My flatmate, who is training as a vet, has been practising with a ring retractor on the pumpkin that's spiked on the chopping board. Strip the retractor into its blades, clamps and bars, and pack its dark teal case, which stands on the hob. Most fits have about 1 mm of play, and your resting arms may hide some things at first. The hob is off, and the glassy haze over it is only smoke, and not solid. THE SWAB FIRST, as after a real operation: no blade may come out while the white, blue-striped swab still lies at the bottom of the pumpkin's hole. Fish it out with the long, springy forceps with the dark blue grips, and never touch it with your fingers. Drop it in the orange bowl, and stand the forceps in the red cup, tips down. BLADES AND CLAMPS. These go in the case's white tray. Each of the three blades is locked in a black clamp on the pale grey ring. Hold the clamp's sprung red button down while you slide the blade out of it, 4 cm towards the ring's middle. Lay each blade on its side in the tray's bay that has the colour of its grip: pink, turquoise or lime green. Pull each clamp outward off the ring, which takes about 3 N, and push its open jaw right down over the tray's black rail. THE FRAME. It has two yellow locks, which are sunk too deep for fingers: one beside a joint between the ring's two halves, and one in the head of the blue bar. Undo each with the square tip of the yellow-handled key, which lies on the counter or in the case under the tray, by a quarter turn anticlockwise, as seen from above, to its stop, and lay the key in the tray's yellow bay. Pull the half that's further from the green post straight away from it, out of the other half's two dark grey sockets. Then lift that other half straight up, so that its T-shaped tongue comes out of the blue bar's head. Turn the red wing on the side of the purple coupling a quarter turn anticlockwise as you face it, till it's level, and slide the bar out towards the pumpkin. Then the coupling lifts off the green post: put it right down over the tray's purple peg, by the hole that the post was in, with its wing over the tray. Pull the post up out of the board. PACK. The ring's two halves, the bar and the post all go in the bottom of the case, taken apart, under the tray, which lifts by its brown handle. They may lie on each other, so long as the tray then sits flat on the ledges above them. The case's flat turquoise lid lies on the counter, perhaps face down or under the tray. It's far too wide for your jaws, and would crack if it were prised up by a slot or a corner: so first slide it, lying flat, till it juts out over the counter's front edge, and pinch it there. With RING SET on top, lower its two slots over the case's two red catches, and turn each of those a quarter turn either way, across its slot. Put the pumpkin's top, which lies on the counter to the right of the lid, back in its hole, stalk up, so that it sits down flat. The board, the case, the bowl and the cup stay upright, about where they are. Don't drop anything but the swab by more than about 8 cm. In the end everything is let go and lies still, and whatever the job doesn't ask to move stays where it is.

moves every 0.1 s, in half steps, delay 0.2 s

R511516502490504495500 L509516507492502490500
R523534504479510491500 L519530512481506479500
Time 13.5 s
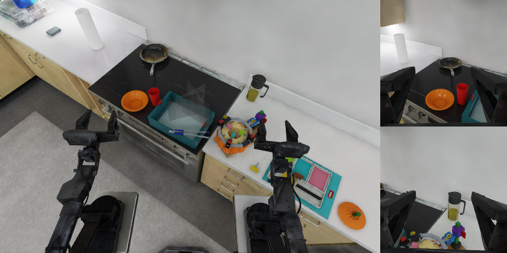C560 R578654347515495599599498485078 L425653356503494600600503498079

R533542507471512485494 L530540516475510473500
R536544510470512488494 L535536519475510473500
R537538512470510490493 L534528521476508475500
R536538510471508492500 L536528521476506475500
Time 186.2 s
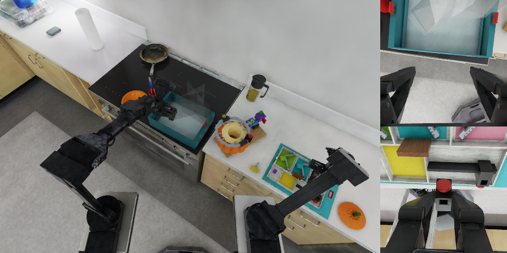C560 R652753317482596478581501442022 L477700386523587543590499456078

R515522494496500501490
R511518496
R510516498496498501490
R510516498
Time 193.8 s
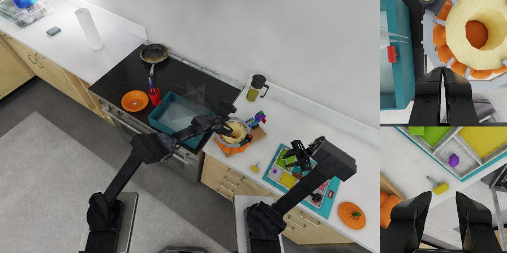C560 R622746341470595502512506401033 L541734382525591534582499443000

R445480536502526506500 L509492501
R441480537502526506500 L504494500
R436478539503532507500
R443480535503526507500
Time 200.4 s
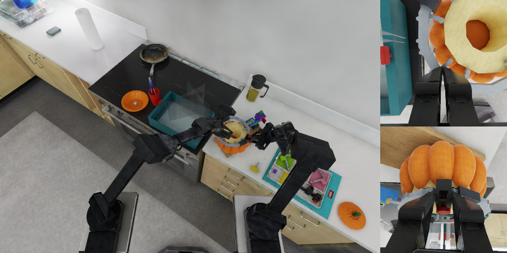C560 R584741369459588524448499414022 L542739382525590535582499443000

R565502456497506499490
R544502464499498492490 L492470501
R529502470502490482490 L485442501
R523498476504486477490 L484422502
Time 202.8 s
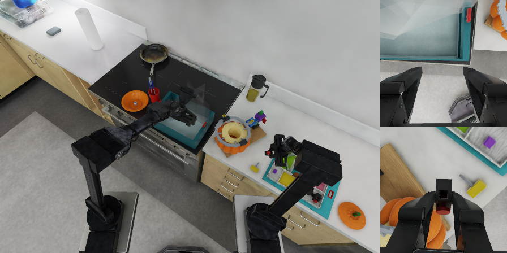C560 R608744351504597524495524403022 L497711384522591534586498449062

R521498481501488485490 L438460513509492495513
R522498479502486482490 L431460509509492496513
R525500476503482480490 L419452512511490496508
R521498481503488486490 L436462512509492496500
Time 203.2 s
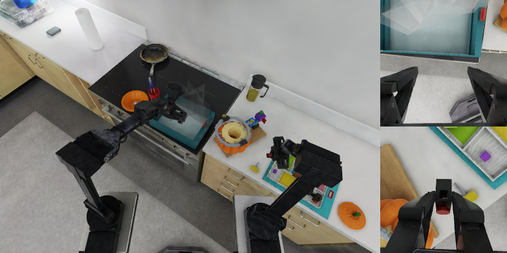C560 R611744349511596525508524403022 L486705385523590538588498452074

R526500473504484481490 L464476507506494498500
R534502466504478477490 L484488504
R539502462504472471490 L493492503
R542504458503472469490 L493492503
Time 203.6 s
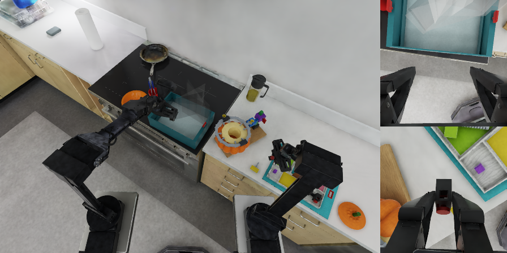C560 R613745347519594529523524406022 L477701386522588542590499456078

R543502460501472470490 L494492502
R542504458499472468490 L494492502
R542508454499472468490 L494494502
R541512450501474470490 L494496502
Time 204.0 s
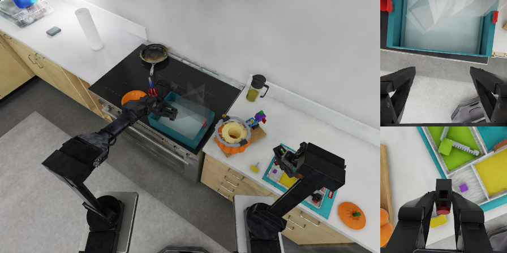C560 R620745342530589535545519413022 L477700386522588542590499456078

R545512444501472470490 L497498503
R549512443503472469490 L499500503
R554514439508474469490
R556514434510474470490
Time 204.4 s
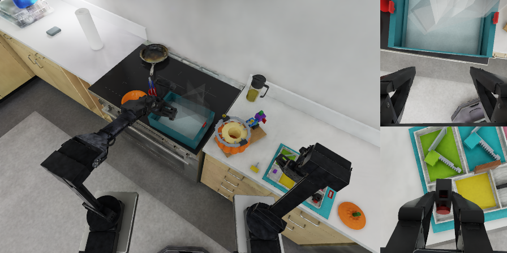C560 R626746337539583541562510422022 L477700386522588543590499456078

R535510450507484480490
R533508451513490482490
R535510450516486479490
R537508450515494484490
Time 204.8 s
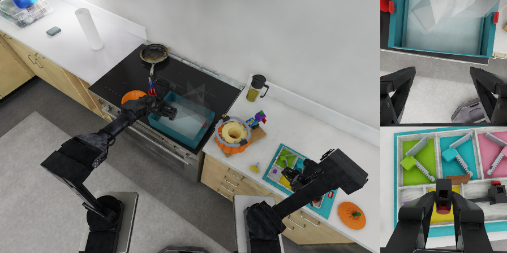C560 R636748328546571552575500434022 L477700386522588543590499456078

R535508450518498485490
R530508465520494484490
R535504463521498481490
R527500470517500487490
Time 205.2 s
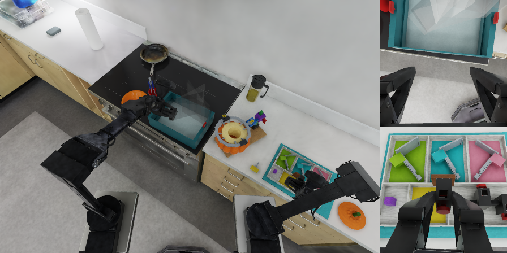C560 R641750321549561562579498439022 L477700386522588543590499456078

R514508482510500492490
R508514488505500496490
R505516492505502496490
R507514489
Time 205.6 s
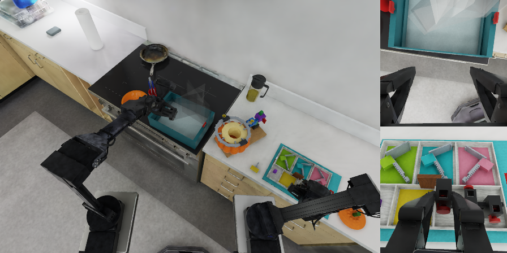C560 R645752317552553567580497440022 L477700386522588543590499456078

R508512488
R508512486503502497490
R508512488
R507508489
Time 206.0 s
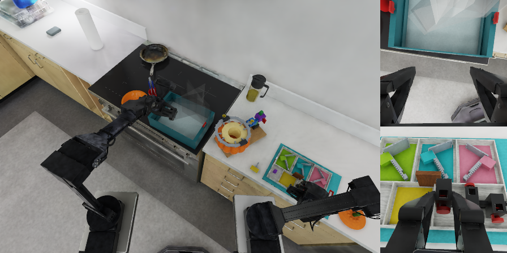C560 R645755317553551568580497440022 L477700386522588543590499456078

R505502490
R503496490
R503496490
R503496492
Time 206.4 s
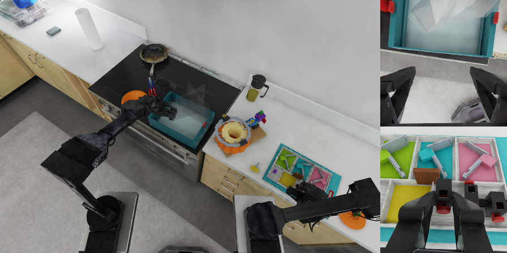C560 R646757316553550569580497441022 L477700386522588543590499456078

R503496492
R502496493
R500496496
hold
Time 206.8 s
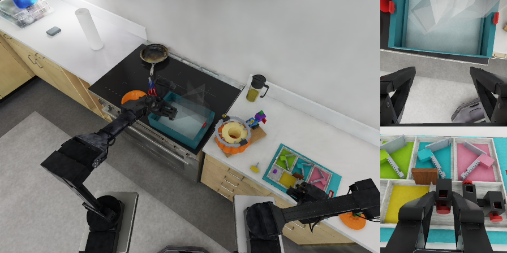C560 R646757315554550568580496440022 L477700386522588543590499456078

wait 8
R496504501
R494508502503500501490
R494512502
R492516501
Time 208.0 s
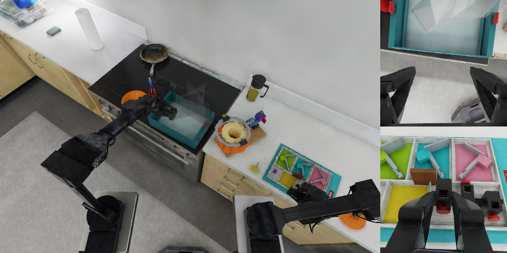C560 R646756315554549568579496439022 L477700386522588543590499456078

R494518500
R498520501
R501524502
R504526500
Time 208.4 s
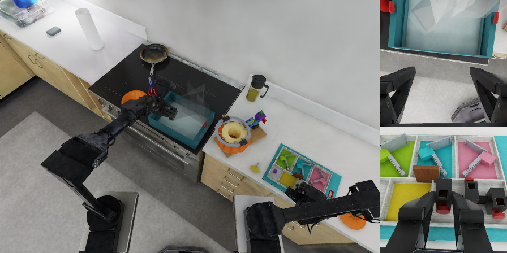C560 R645758315554549569580497440022 L477700386522588543590499456078

R504522500
R503524501
R500528500
R500530500
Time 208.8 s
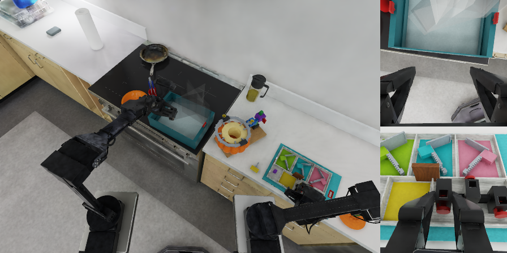C560 R645760315554548569580497439022 L477700386522588543590499456078

R498530501
R501522502
R501514502
R501510502
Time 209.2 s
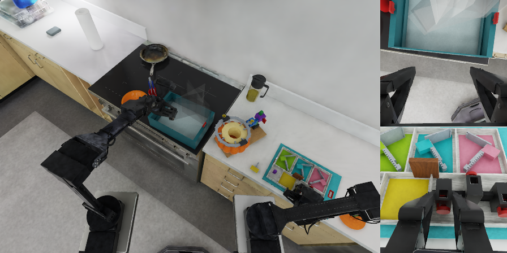C560 R645764315554549569579498439022 L477700386522588543590499456078

R501510502
R501508502
R501508502
R503504503
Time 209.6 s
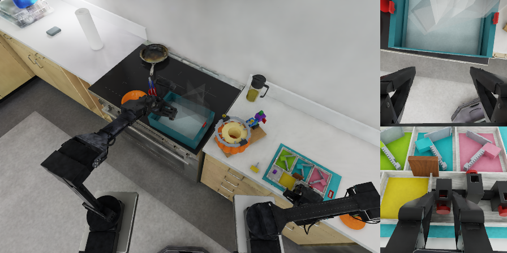C560 R645764315554549568579498439022 L477700386522588543590499456078

R501502504
hold
hold
hold
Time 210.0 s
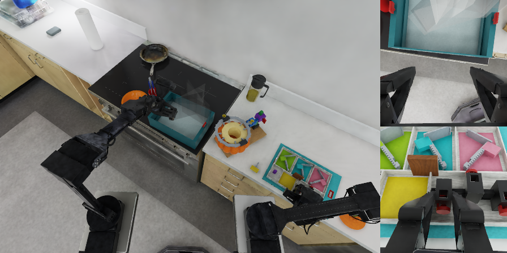C560 R645765315554549568579497439022 L477700386522588543590499456078

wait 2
R498502501501500502514
R498502501501498502509
R498500501500500500506
hold
R501498497
hold
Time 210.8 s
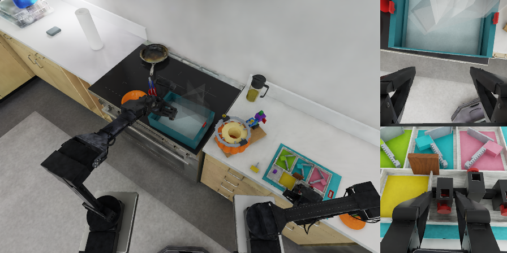C560 R645765315554549568580497440030 L477700386522588543590499456078

R491472488
R485444478
R477440483499510513500
R467452491495520527500
